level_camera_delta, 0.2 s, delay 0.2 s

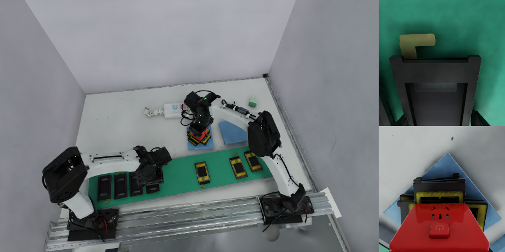R 26 885 548, -12 99 9, 62 0 79, 60. L -188 925 306, -3 100 -2, 98 3 18, 62. Camera 967, -2 84 55, 100 3 0

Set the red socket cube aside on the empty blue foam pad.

R500478501502500502487 L500481500503500496499
